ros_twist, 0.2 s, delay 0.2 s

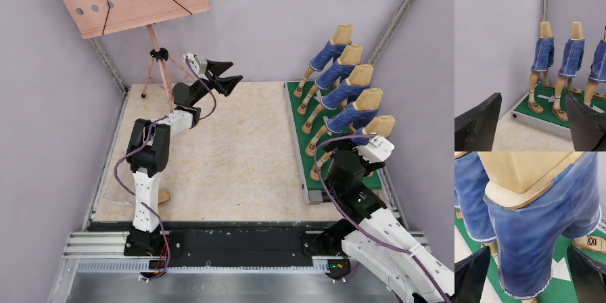R 253 -342 233, 78 -62 -9, -61 -74 -28, 85. L 525 18 303, 40 -80 45, -90 -44 0, 69. Camera -117 19 860, 50 3 -87, 0 -100 -4

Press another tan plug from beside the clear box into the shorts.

right_twist: {linear: {x: -0.026, y: 0.085, z: 0.093}, angular: {x: 0.07, y: -0.07, z: 0.37}}
right_gripper: {position: 0.085}
left_twist: {linear: {x: 0.000, y: 0.000, z: 0.000}, angular: {x: 0.00, y: 0.00, z: 0.00}}
left_gripper: {position: 0.069}
